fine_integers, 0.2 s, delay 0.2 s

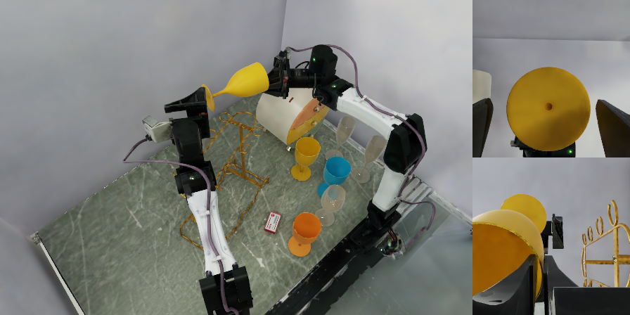R 465 -171 418, 66 75 0, -2 2 -100, 5. L 490 16 454, 84 -54 -4, 4 -2 100, 86. Camera -65 369 1153, 43 -37 -82, -65 -76 0
46470,-17061,41762,-14849,5842,-5447,465,49048,1638,45372,14627,7999,7610,8612

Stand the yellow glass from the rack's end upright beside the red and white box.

41278,-17614,41798,-15722,4717,-5150,0,45914,7336,45879,14469,7911,7698,8696
